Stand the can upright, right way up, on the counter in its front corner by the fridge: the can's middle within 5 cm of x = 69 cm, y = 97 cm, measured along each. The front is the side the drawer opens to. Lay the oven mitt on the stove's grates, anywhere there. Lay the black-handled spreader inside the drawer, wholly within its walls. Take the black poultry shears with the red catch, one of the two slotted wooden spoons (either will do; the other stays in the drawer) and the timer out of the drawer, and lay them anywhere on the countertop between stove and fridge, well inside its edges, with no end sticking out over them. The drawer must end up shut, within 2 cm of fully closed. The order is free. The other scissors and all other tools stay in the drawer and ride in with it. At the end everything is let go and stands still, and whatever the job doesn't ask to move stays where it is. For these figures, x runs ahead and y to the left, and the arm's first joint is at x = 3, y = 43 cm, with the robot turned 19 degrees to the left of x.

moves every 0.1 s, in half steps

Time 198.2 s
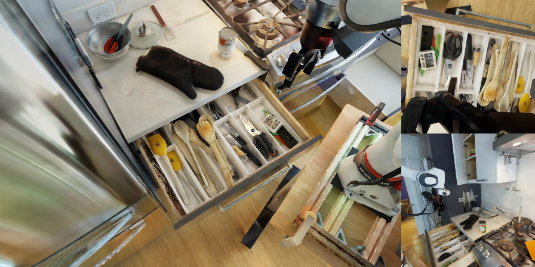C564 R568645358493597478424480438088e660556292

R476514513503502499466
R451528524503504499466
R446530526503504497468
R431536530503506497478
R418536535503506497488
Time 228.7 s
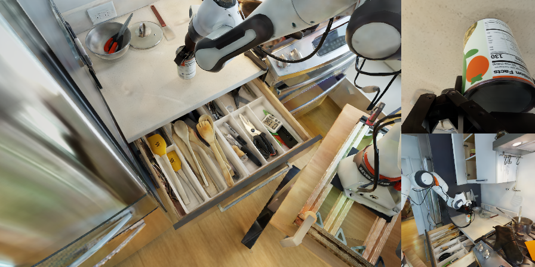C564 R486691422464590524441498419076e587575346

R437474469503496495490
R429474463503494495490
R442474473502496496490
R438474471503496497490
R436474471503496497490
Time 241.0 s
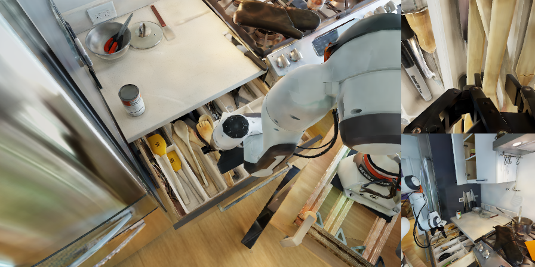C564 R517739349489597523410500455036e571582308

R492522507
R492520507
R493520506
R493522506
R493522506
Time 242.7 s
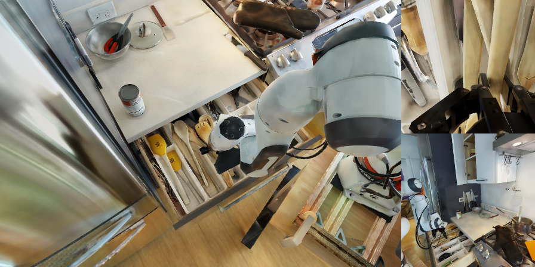C564 R515744350488597523410500456021e568586310

R505504503500500500479
R505504503500500500479
R505504503
R505504503
R505504503
R505504503
R506472501
R507440499
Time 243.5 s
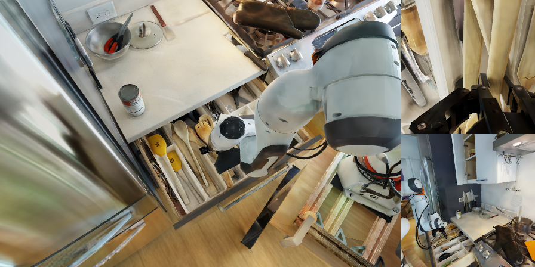C564 R515744350488597523410499456021e569585310

R508394497
R511352494
R512324499
R520356490498500495490
R520358494496500494490
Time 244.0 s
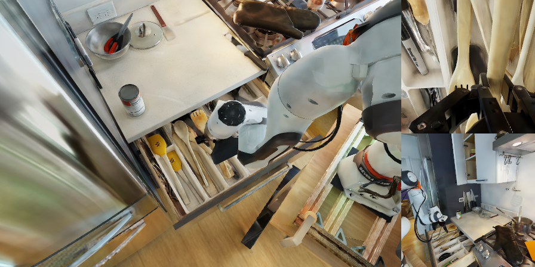C564 R511724353486596525410498456021e578573310

R505378522496488494490
R485386552497478492490
R472412571497470492490
R463436580498468495490
R458458577498468495490
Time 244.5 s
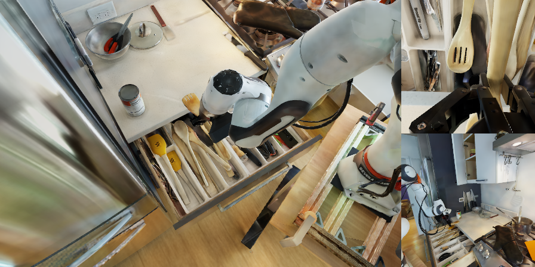C564 R505709365484596522417499445021e587566317

R469476547498478495490
R465484543496478494490
R457492546496474494490
R447496557497472492490
R459498550499478493490
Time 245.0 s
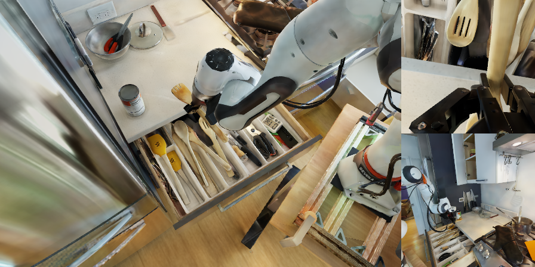C564 R498707376482596519426499433021e586568326

R455500554498478495490
R451502554498476495490
R445500562498472495490
R456498548498478495490
R453498553498478495490
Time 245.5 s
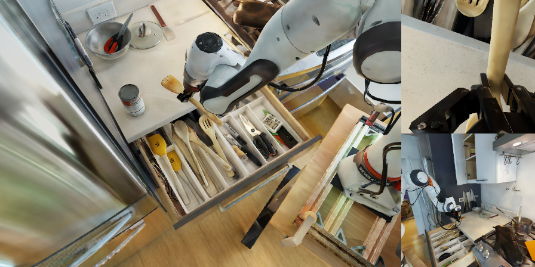C564 R490707388480597517436500423021e582573334

R449500553498474495490
R442498563496470494490
R453498549496478494490
R451500554498478495490
R446500554498474495490
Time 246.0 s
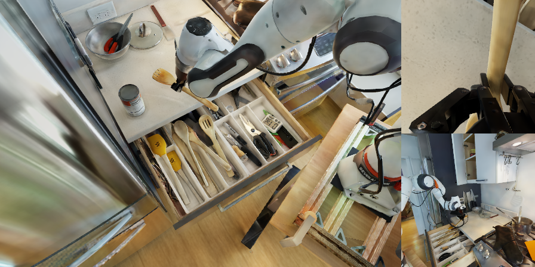C564 R482707400479597513448500415021e580580342

R438500562498470495490
R451500548497478497490
R449500553497476497490
R445502556497474497490
R438502562496470494490
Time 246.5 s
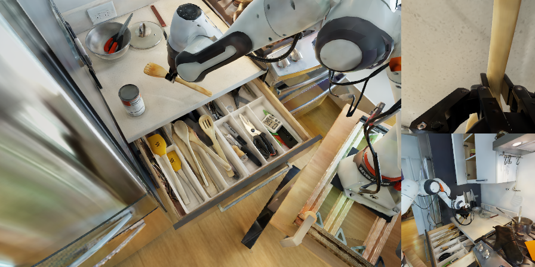C564 R474707411478597510461500408021e577589350

R448500546497478497490
R453518540497484497490
R459530527497488497490
R462538520498488495490
R466534515498490495490
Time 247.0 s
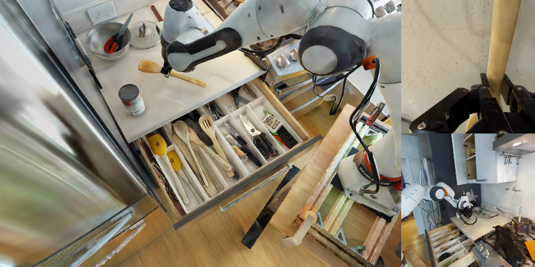C564 R468711419477597507469500405021e575599356

R474530508499492497490
R481524502499494497490
R488518497
R490514493
R492512490
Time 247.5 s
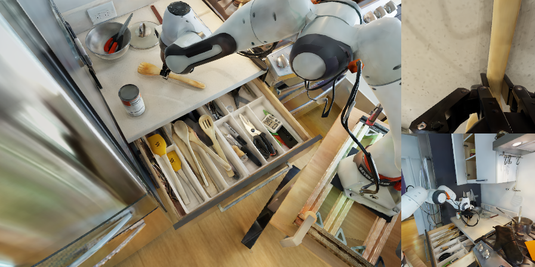C564 R467717421477597507470499405021e573606358

R492512490
R492512490
R492508490
R492506490
R492504490
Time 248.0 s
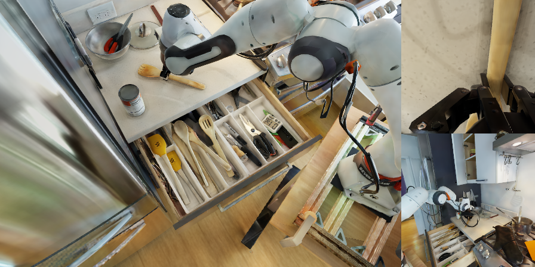C564 R467719421477597506470499405021e572607358

R493502490
R493500490
R493500490
R493500490
R495500491
R496498494
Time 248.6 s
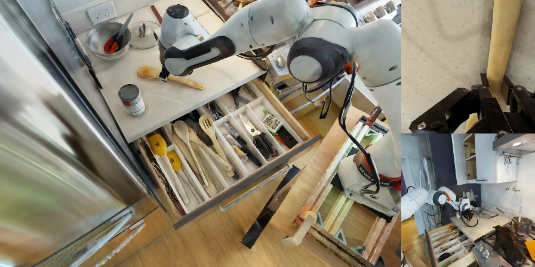C564 R466719420477597506472499404021e572608358

R500498496
hold
R505498503
R506498505
R506498505
R505498504
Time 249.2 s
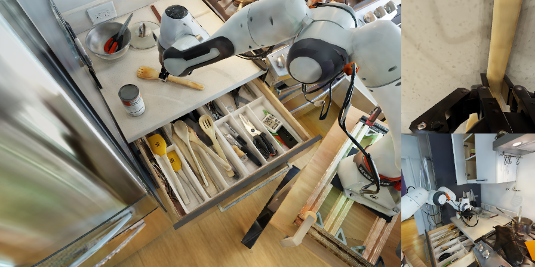C564 R465719420478597505472499404021e572608358

R504498502
hold
hold
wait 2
R502498501500502500517
R502498501500502500517
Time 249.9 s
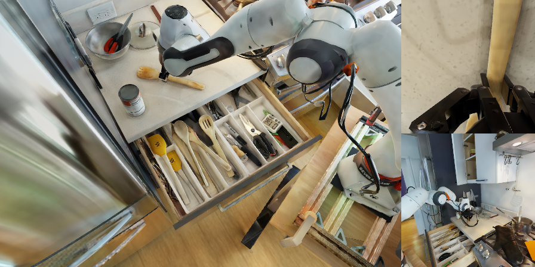C564 R466719420478597506472500404024e572608357

R502498501500502500517
R501498498500502500510
hold
hold
hold
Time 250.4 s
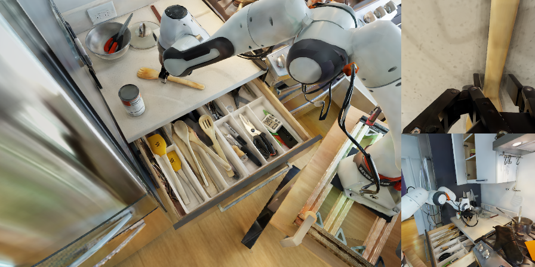C564 R465719420478597506472500404038e572608357

hold
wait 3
R503468499
R503434499
R526404488499502497508
R551388475497504497508
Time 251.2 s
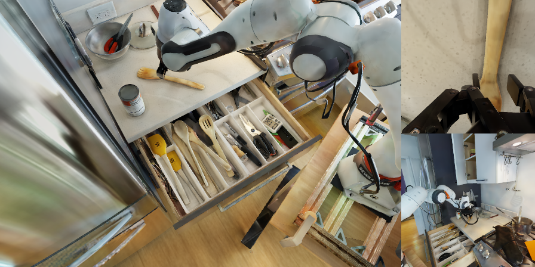C564 R465711421478597507471500404043e573603356

R580420460496508494506
R603456449494510493500
R614490440494512493500
R591506452495510496500
R585510454496510498500
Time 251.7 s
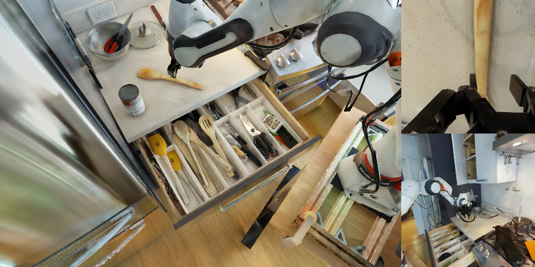C564 R480703414484599506465500406046e580587352

R583508455497512501500
R588506453497514501500
R569502459498512504500
R570500458498512504500
R574498455498512504500
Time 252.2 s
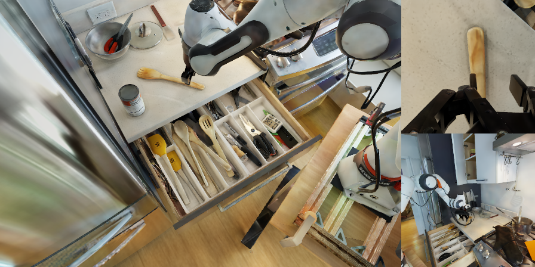C564 R492706408487599506459500409046e584579349

R582500452498514504500
R563498459498510504500
R566498458498510504500
R567498456498512504500
R575500453498514504500
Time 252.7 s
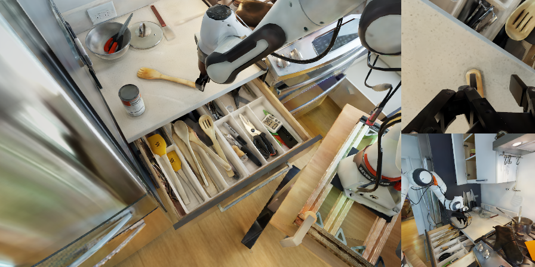C564 R508708401490599505452500412046e590571345

R558498461500512504500
R561496460500512504500
R563496459498512504500
R572498454498514504500
R554494463500510504500
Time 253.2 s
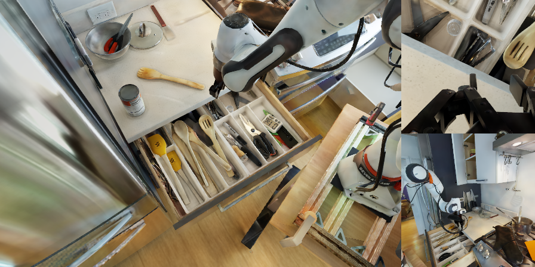C564 R522710394493600504446499416046e595566341

R556496464500510504500
R560498462500512504500
R569504457500514504500
R553500467500512504500
R553508467500512504500
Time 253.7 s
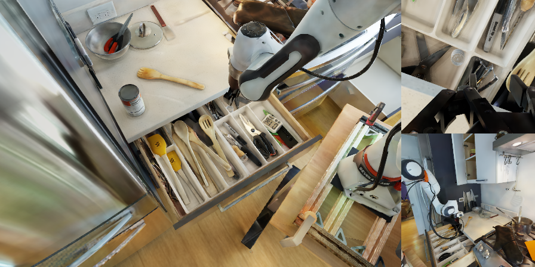C564 R535712388496600502440500420046e600562338

R553514467500512504500
R559524463501514503500
R544518472500510504500
R540526475502510505500
R540534476502512505500
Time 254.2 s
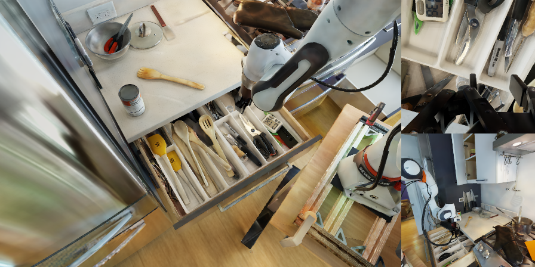C564 R547718381498600501435500424046e601561337

R544546476501514503500
R532540484501510503500
R527554488501512503500
R520564494501512503500
R520570494501512503500
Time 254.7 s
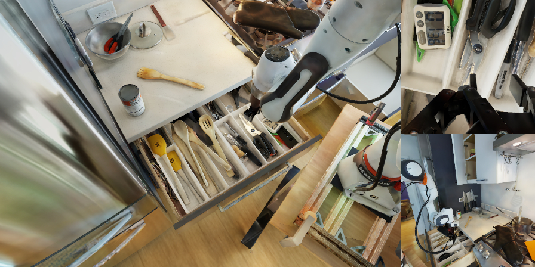C564 R556726376500600500430500429046e599563339

R517570497501512503500
R504552502503508503500
R497544503503508503500
R492538503502506505500
R489536504502506505500
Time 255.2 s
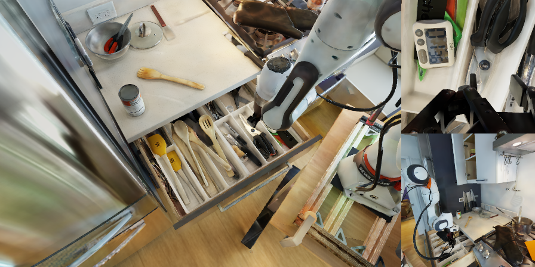C564 R561734374502600500427501432046e594568343

R489534504502506505500
R489532506502506505500
R486530507502506505500
R485528508502504505500
R483528508502504505500
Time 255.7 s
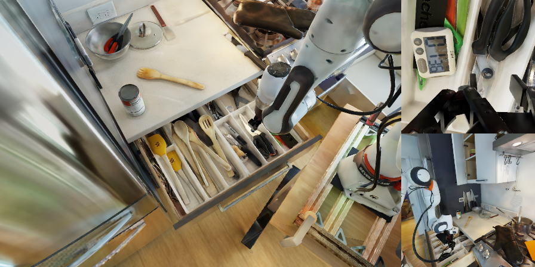C564 R563738373503600500425502434046e591571345

R482526509501504507500
R480522510501504507500
R477516511501504507500
R476512513501502507500
R474510514501502507500
